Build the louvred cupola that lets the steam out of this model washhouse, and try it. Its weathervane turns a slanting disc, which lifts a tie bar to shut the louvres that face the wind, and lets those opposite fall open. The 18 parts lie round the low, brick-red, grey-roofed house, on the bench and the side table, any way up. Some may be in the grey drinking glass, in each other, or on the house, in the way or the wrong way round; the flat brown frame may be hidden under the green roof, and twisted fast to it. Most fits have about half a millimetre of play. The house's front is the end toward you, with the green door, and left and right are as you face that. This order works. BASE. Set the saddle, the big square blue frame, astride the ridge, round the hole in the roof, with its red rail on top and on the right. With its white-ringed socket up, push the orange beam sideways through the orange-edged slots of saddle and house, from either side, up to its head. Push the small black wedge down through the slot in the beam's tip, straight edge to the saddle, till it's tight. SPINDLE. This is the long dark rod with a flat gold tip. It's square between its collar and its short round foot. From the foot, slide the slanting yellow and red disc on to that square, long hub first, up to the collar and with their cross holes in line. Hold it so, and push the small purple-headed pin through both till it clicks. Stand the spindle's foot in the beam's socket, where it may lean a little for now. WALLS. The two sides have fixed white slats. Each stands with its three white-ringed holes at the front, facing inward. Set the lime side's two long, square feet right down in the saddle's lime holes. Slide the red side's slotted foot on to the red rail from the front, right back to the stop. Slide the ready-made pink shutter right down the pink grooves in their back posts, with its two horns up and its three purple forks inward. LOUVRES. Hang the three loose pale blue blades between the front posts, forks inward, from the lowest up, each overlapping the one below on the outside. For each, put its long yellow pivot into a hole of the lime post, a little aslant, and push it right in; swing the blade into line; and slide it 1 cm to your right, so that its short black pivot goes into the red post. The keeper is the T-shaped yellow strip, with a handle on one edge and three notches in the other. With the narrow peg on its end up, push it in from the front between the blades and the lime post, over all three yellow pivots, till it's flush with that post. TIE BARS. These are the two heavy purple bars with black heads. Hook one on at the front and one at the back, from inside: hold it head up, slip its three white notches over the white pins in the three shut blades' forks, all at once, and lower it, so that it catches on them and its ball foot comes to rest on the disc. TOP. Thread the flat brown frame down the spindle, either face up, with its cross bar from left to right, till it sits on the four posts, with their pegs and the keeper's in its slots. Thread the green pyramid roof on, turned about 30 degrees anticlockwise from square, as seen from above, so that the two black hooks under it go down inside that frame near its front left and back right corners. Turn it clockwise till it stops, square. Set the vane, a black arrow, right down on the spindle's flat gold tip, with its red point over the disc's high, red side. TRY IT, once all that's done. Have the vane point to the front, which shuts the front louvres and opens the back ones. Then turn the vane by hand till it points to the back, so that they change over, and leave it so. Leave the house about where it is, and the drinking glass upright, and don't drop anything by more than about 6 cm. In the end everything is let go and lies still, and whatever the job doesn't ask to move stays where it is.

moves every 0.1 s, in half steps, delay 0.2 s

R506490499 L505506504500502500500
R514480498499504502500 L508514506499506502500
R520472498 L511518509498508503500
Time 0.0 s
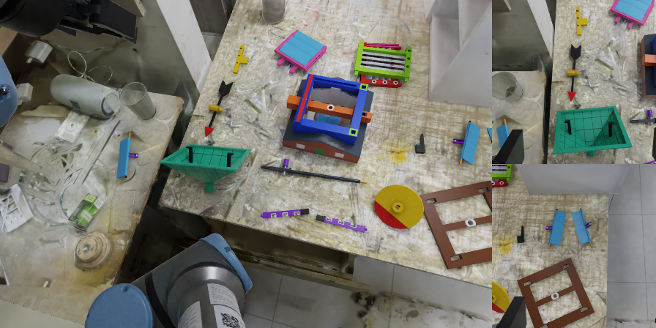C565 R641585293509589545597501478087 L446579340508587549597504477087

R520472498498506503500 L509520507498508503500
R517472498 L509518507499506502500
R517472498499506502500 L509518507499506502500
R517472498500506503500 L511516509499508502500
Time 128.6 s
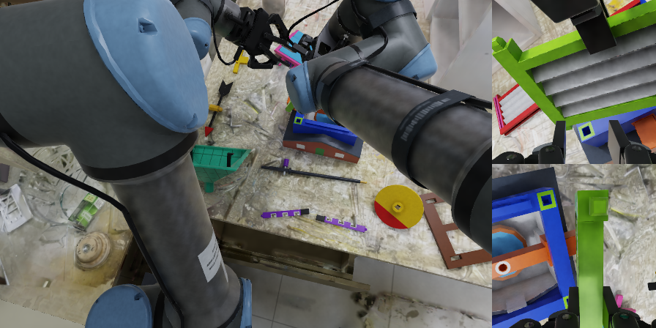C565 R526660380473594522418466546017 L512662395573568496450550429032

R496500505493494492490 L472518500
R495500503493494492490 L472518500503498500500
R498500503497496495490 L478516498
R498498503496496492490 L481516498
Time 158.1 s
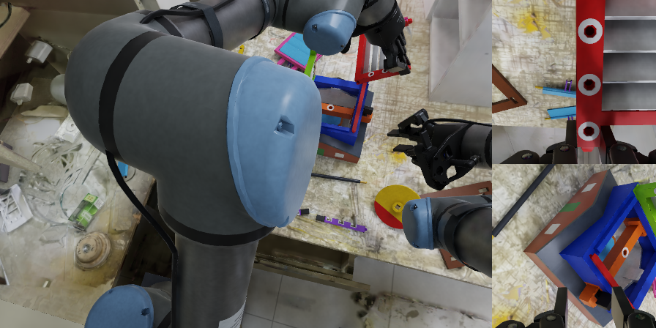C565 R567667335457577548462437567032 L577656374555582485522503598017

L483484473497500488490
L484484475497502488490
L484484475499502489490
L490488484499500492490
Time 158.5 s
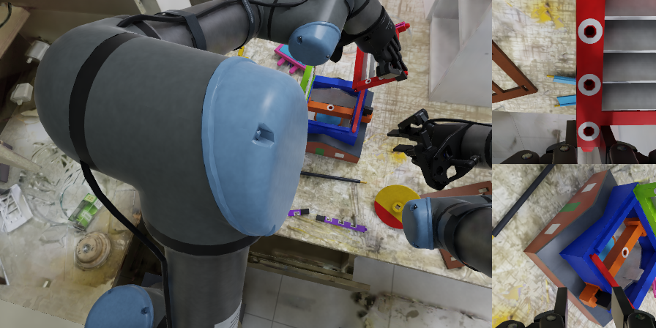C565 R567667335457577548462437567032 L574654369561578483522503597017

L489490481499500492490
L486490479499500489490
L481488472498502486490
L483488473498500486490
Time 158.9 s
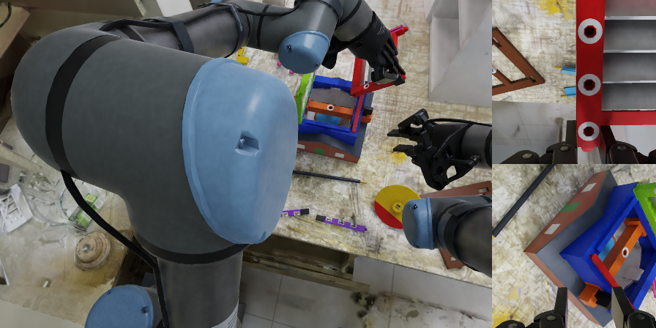C565 R567667335457577548462437567032 L572653365565574482523503597017

L484488472497502488490
L484488472497500488490
L483490473497502488490
L483492473497500488490
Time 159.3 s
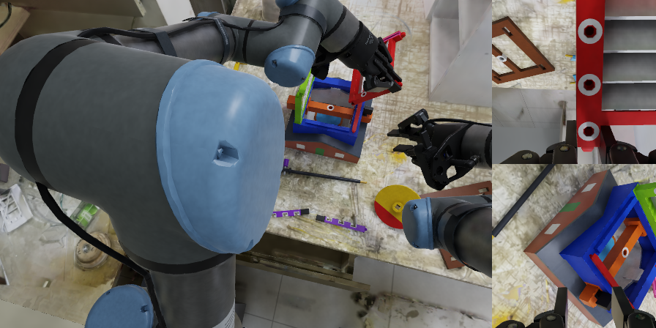C565 R567667335457577548462437567032 L569652360571568480524503597017

L484492475499502489490
L483492473497500488490
L483492473498500486490
L483492473498500486490
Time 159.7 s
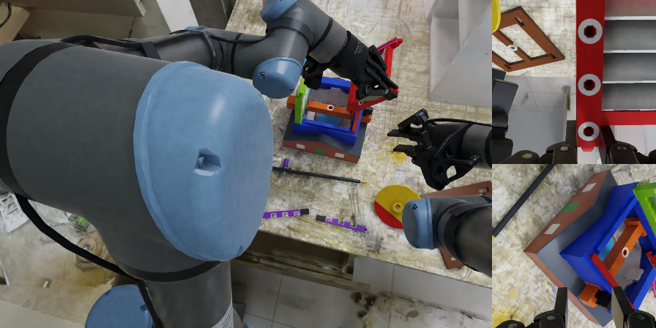C565 R567667335457577548462437567032 L566652355576562478525504597017

L484492472500502487490
L484494475499502489490
L483496473497502488490
L483496473497500488490
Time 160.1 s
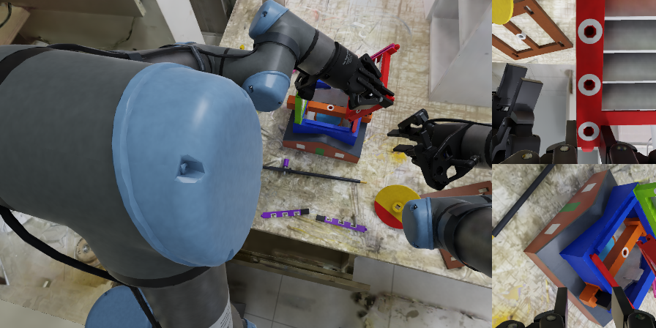C565 R567667335457577548462437567032 L563651350580555477526503597017

L482496471497500488490
L484496472497500488490
L483496473497502488490
L483496473498502486490
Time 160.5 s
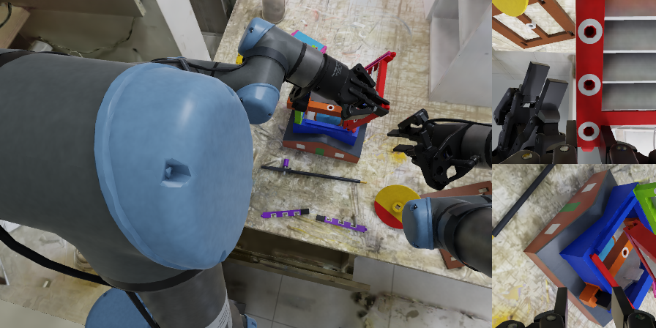C565 R567667335457577548462437567032 L560651345584548476526503596017

L483496476499500489490
L484496475497500488490
L484498475497500488490
L484498472497502488490
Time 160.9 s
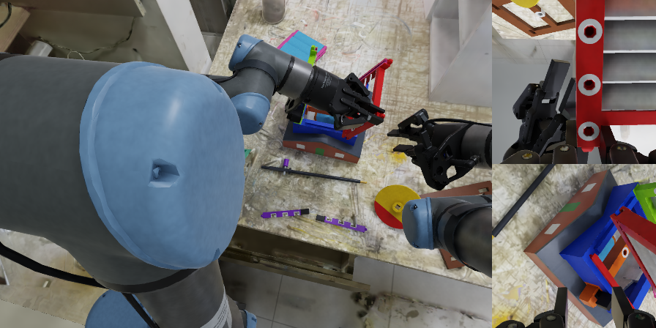C565 R567667335457577548462437567032 L557651340587541474527503596017

L483498473497500488490
L481498472497500488490
L484498475499500489490
L484500475499502489490
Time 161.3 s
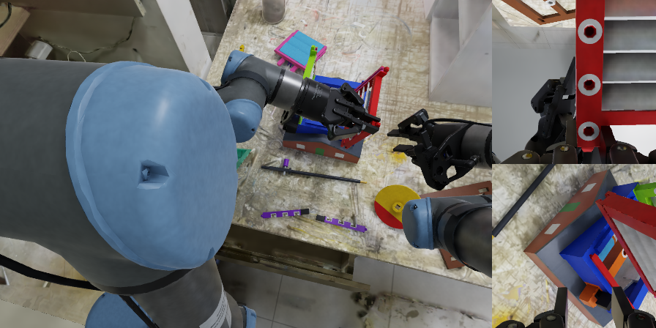C565 R567667335457577548462437567032 L554652335590534473528503596017

L484500475497502488490
L483500473497500488490
L483500473497500488490
L488500480499500492490
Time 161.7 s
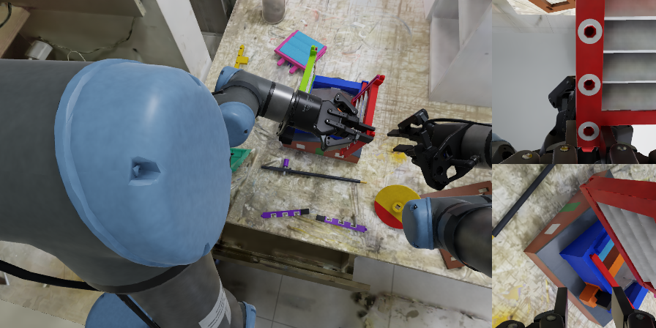C565 R567667335457577548462437567032 L551652330592526471529502596017

L487500482499500489490
L486502479499500489490
L483502473497500488490
L486504479497500490490
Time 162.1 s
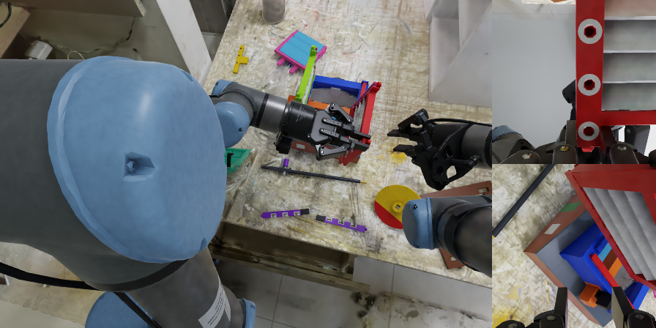C565 R567667335457577548462437567032 L548653326594520471529502596017

L486504479497500490490
L485504478499500489490
L484504475497500488490
L488504483499500492490
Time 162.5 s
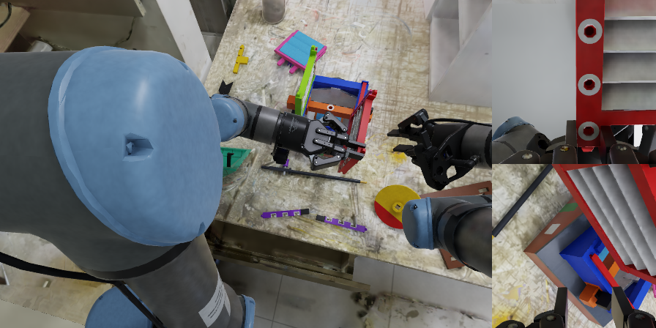C565 R567667335457577548462437567032 L546654322595513470530501595017

L488506483499500492490
L487506482499500492490
L485508478496502489490
L487508482497502490490
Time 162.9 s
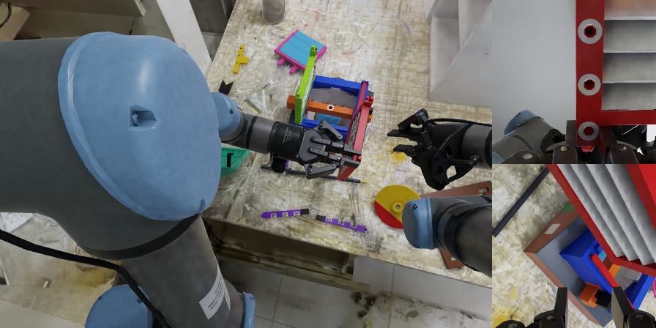C565 R567667335457577548462437567032 L543655318595507470530501595017

L492506488499500494490
L493506489499500494490
L493506489499500494490
L490508490498500493490
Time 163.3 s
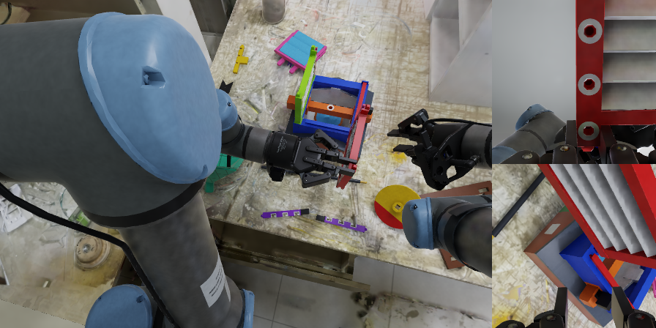C565 R567667335457577548462437567032 L541656315595502469531500595017

L490508490499500494490
L492508488
L493506489499500494490
L495504493
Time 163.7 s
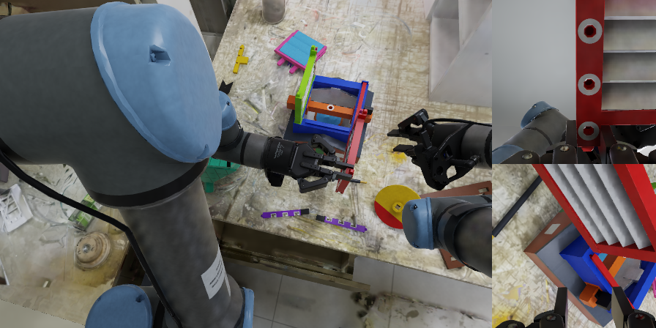C565 R567667335457577548462437567032 L540658313595498469531500595017

L498504499
L499506502
L500508503
L500508503
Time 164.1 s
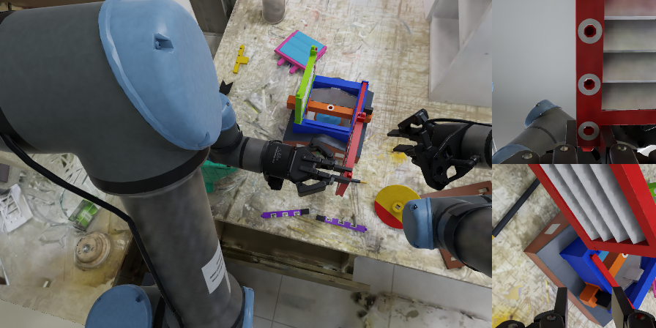C565 R567667335457577548462437567032 L539659312595496469531500595017

L499506504500500497490
L500506503
L500504503
L499504502
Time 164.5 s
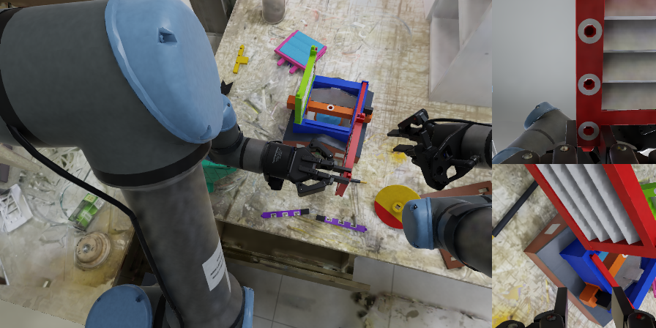C565 R567667335457577548462437567032 L539660313595495469531500595017

L500504503
L500504503
L502504504
L502504504
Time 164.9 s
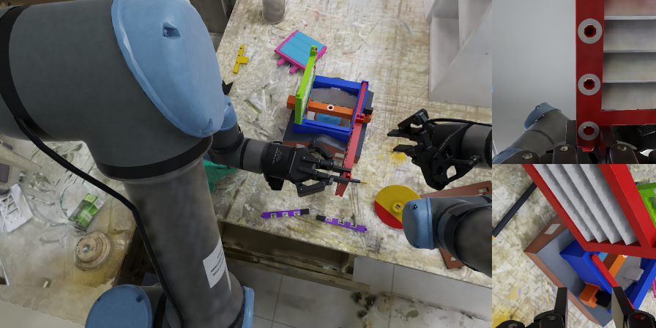C565 R567667335457577548462437567032 L539661313595495469531500595017

L502504504
L502502504
L502504504
L502504504
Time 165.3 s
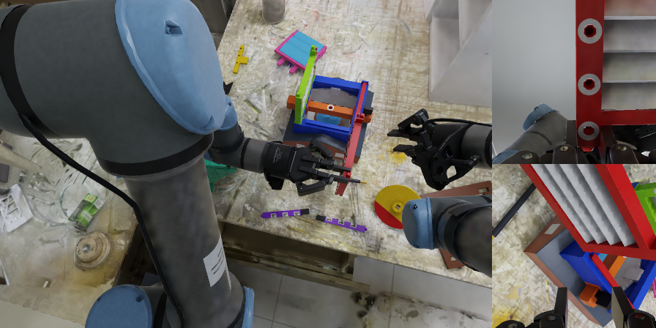C565 R567667335457577548462437567032 L539662314595495469531500595017

hold
hold
hold
hold
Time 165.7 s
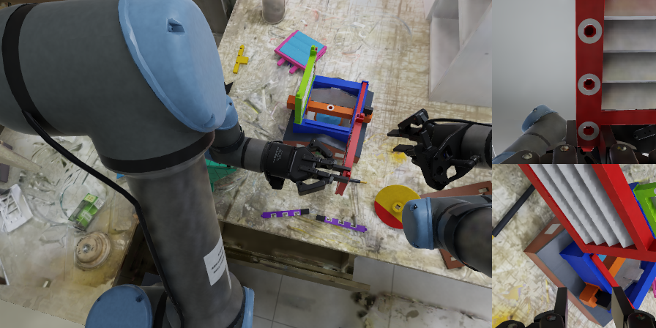C565 R567667335457577548462437567032 L540663314595495469531500595017

hold
L500500503
L502500504
L502500504
L502502504
L502502504
L502502504
L502500504
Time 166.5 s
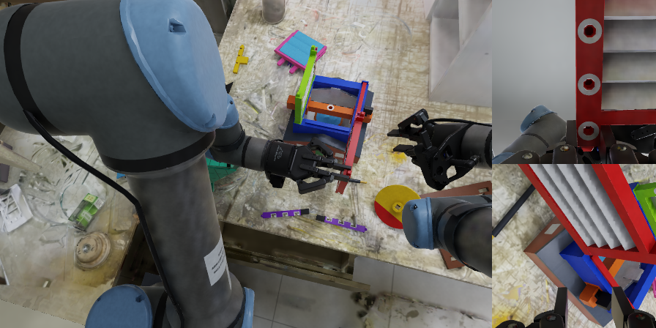C565 R567667335457577548462437567032 L540663315595495469531499595017

L502502504
L502502504
L502504504
L502504504
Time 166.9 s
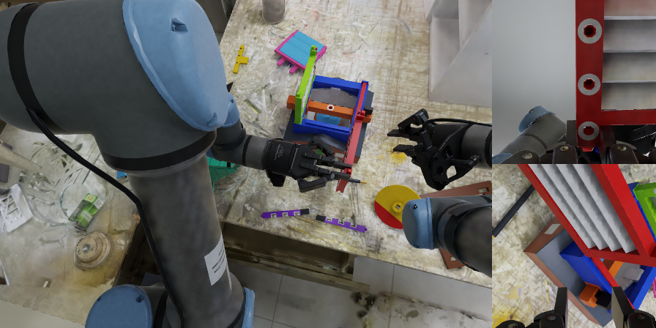C565 R567667335457577548462437567032 L540663316595495469531499595017

L502504504
hold
L500500503
L500500503
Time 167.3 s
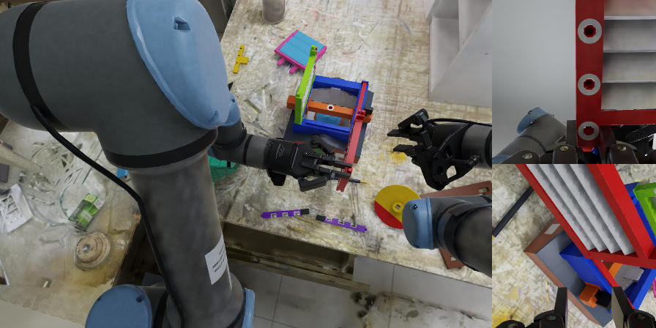C565 R567667335457577548462437567032 L541664317595495469531499595017

L502500504
L502502504
L502500504
L501500506
